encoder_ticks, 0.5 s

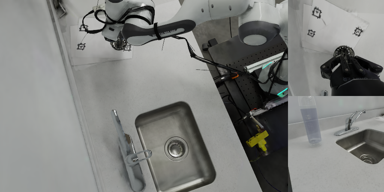R joints -32 42 0 -72 0 119 -122, 646 -409 82, 5 -5 -100, -100 -1 -5, 13. Camera 762 191 1193, -11 -27 -96, -93 38 0
1683,2528,2048,1224,2045,3401,658,13

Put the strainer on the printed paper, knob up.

1655,2675,2050,1407,2051,3363,629,0
